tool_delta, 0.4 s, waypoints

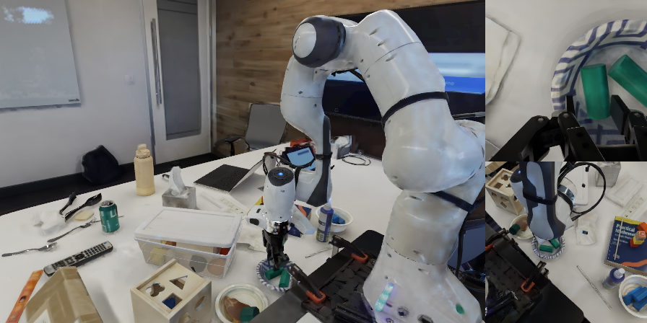R 123 616 719, 4 98 17, 37 15 -92, 40. Camera 667, 1 35 94, 100 -4 0

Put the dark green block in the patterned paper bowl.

R449529431486504475499
